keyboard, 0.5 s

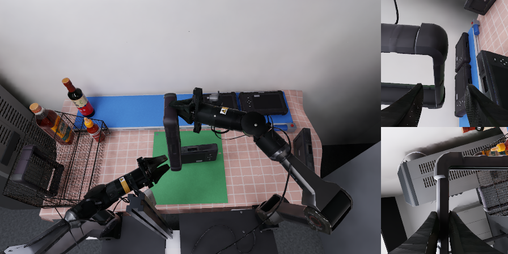R -56 513 376, -94 10 33, 0 96 -28, 10. L -104 713 284, 83 10 55, 7 96 -28, 40. Camera 965, -2 86 51, 100 2 0

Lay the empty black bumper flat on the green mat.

R> x10 L> d7 f1 w11 e4 j1 x5
